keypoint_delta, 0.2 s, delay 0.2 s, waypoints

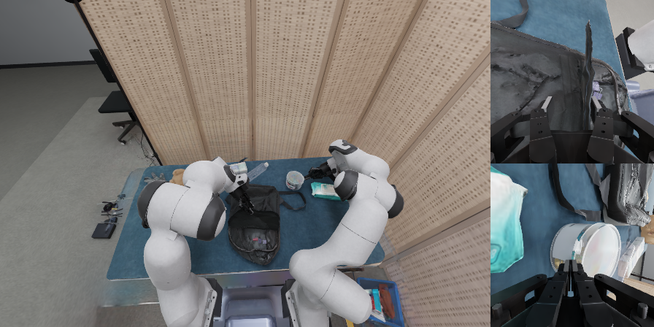R 357 1023 729, -76 64 -3, -64 -77 -3, 1. L -4 955 488, 53 75 -38, -6 -42 -91, 44. Camera 1091, -3 77 64, 100 3 0

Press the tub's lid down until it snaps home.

R490470500497497500503503500 L500500499499499496500502505
